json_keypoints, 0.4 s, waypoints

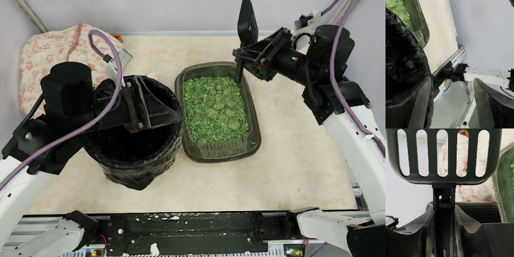R 404 -125 321, 72 62 -29, -4 -39 -92, 22. L 242 45 323, 38 -86 -35, -25 -46 85, 55. Camera 39 3 789, 35 -2 -94, -2 -100 1
{"right": {"points": [317.4, -200.1, 356.1, 405.0, -116.9, 340.3, 403.6, -133.3, 301.7]}, "left": {"points": [196.6, 148.0, 365.8, 232.9, 28.1, 355.3, 251.2, 62.6, 291.5]}}

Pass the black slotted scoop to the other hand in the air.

{"right": {"points": [311.4, -139.1, 378.4, 410.1, -70.8, 369.7, 407.4, -72.4, 349.9]}, "left": {"points": [232.3, 97.3, 371.7, 311.6, 4.8, 403.1, 303.7, 3.5, 327.6]}}
